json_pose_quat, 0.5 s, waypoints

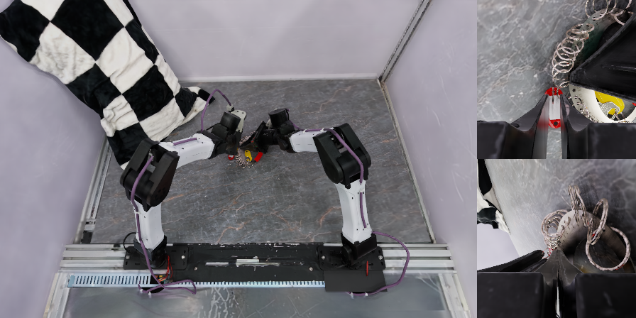R 409 28 15, 35 74 -57, -26 -51 -82, 0. L 394 67 31, 59 -23 -77, -36 -93 1, 10. Camera -167 14 956, 48 3 -88, 1 -100 -3
{"right": {"position": [0.409, 0.028, 0.015], "rotation": [0.451, -0.864, 0.200, -0.097], "gripper": 0.000}, "left": {"position": [0.394, 0.067, 0.031], "rotation": [0.065, 0.925, -0.170, 0.332], "gripper": 0.010}}

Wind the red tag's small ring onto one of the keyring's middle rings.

{"right": {"position": [0.407, 0.025, 0.008], "rotation": [0.443, -0.868, 0.207, -0.092]}, "left": {"position": [0.392, 0.068, 0.029], "rotation": [0.063, 0.928, -0.170, 0.326], "gripper": 0.000}}
